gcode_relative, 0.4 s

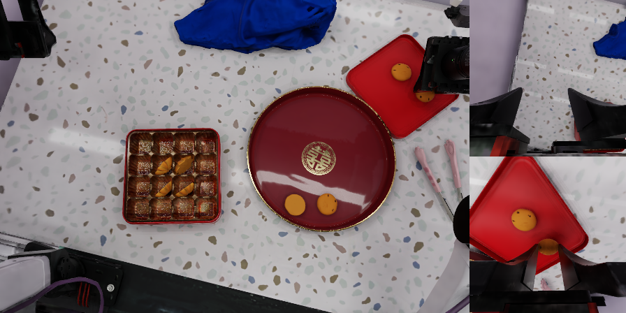R 535 -315 33, 35 6 -93, 15 -99 0, 40. L 370 416 219, 68 15 -71, 22 -98 0, 89. Camera 145 19 735, 21 4 -98, 22 -97 1

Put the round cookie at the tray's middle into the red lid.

T1 G91 G1 X1.9 Y-0.2 Z-8.8 A0.1 B0.2 C-0.4 S32.8
